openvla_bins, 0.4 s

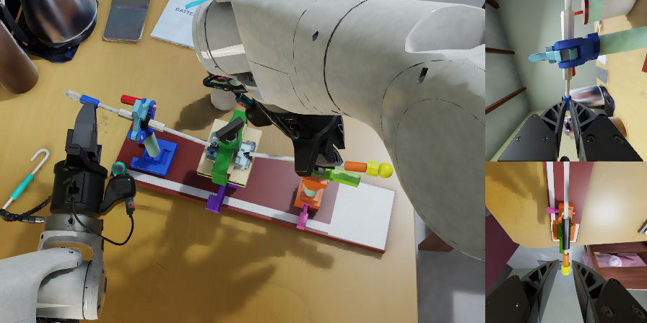R 134 -14 698, 47 46 75, 23 -89 40, 22. L -227 -77 766, 3 -95 31, -14 30 94, 12. Camera 834, 0 -41 -91

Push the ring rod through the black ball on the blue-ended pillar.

128 128 128 128 128 128 62 128 130 125 131 120 126 0
